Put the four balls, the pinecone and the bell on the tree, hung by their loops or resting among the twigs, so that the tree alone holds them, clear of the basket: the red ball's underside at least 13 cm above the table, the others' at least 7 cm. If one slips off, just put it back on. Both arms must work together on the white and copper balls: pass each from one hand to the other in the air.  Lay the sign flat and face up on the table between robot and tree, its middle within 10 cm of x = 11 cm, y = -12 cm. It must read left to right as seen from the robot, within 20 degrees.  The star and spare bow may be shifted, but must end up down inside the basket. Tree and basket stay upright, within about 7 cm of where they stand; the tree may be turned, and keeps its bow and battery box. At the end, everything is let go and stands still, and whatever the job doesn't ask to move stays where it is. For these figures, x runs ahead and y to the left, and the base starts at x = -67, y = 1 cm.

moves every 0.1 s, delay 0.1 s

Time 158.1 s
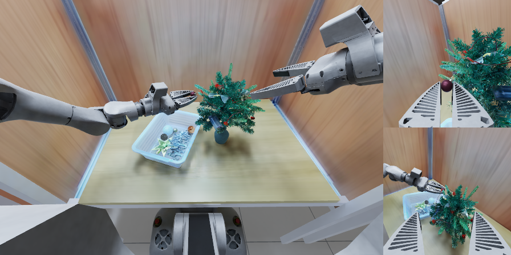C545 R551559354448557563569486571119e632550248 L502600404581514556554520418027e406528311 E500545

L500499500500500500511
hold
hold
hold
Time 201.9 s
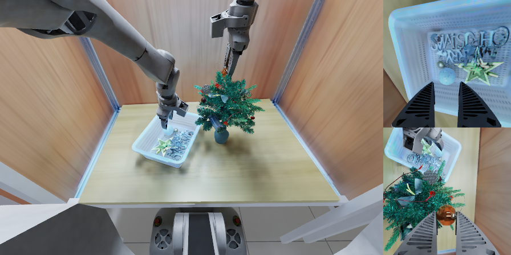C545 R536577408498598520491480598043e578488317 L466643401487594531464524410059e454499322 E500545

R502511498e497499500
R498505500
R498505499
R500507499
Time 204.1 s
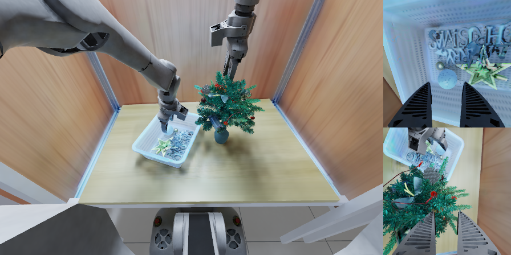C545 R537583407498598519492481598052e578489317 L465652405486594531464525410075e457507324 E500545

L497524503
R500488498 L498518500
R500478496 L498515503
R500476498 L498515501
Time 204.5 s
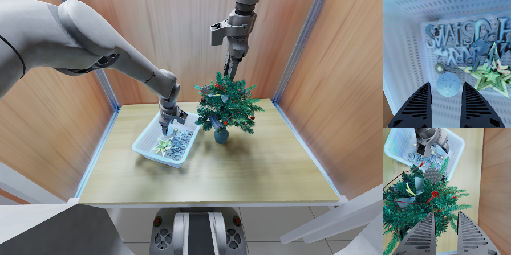C545 R537581406499598518492482598052e578488317 L464660408486594532464525410075e458516325 E500545

R500479498 L499509499
R499481498 L500503498
R499483499e496488495
R498486499e496489495
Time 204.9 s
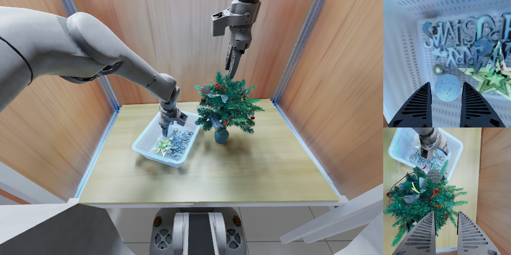C545 R538575405498598518492482598052e578485315 L464663408486594532464525410075e459520325 E500545

R498487501
R498490500
R499491499
R499491499
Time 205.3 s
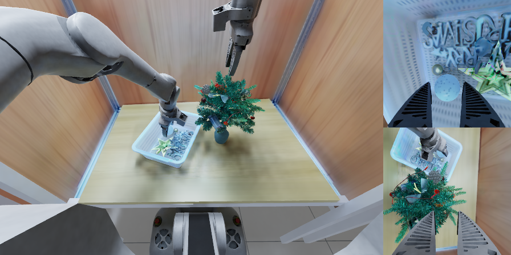C545 R538571405498598519492481598052e577482314 L464663408486594531464525410075e459520325 E500545

R499492499
R499492499
R499494500
R498496500
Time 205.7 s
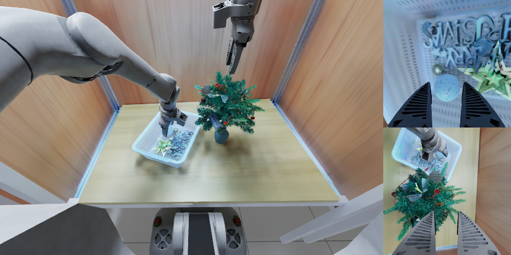C545 R538569404498598519492481598052e577481314 L464663408486594531464525410075e459520325 E500545

R498497500e497495498
R499497500
R499496502
R498497502
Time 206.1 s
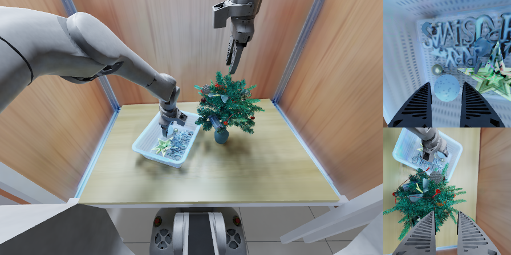C545 R538569404498598518492482598052e576481313 L464663408486594531464524410075e459520325 E500545

R499497502
R500498501
hold
hold
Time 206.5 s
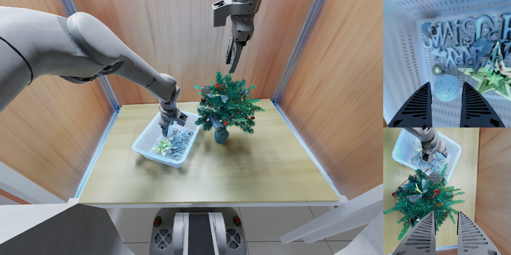C545 R537568404498598519492481598052e576480313 L464663408486594531464524410075e459520325 E500545

hold
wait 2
L500500500500500500475
L500500500500500500475
L500500500500500500490
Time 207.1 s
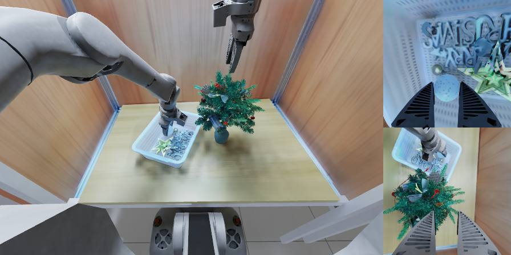C545 R537568404498598519492481598052e576480313 L464663408486594531464524410059e459520325 E500545

L500500500500500500493
L500500500500500500493
L500500500500500500493
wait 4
R499498497501500502537 L501486497
R497496494501501504537 L503471493
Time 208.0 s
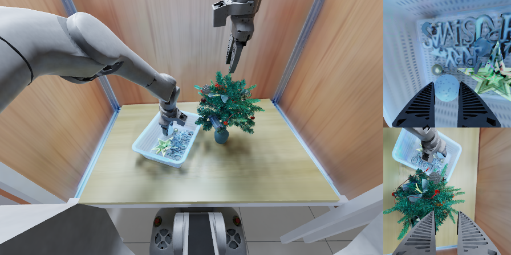C545 R537568404498598519492481598060e577480313 L464663407486594531464524410058e459518325 E500545

R498495494501502504520 L502469496
R497494494501502505500 L504467498
R496493492501502506500 L504465495500499499490
R496492492502503506500 L505462495
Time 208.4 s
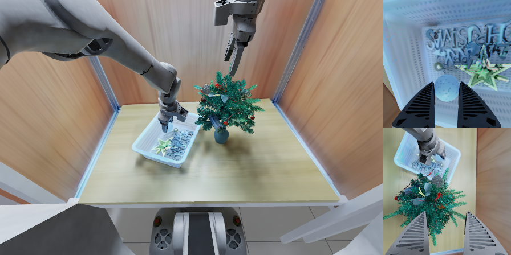C545 R535567401492598520494479598088e581477310 L465651404485594530464523410058e457507324 E500545

R497494495501502504500 L502475498
R497494495501502505500 L504476496499496497490
R495493493502502506500 L506470491498492495490
R496492491502502507500 L506464492498492495490
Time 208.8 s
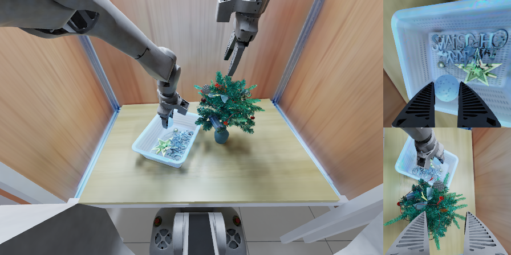C545 R534566399486596522499477597088e586475307 L467640401487595528468523408058e455497322 E500545

R494490490502503508500 L507465491497490494490
R494488489502503509500 L509465490496487492490
R496490492501502506500 L505476495498490494490
R496491493501502506500 L505476495498490494490
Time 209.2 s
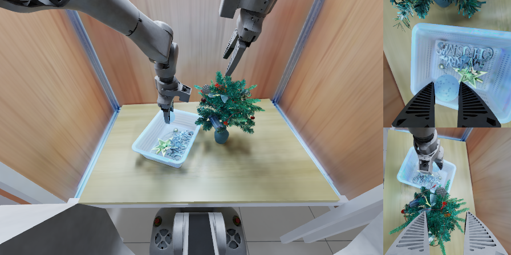C545 R531563395477594525504475597088e594473301 L471627396492597522484521403058e451488319 E500545

R493490491502503508500 L509471489496488492490
R496491493502503506500 L506476494497491494490
R496490492502502506500 L506476495497490494490
R494489490502502508500 L510471491496487492490
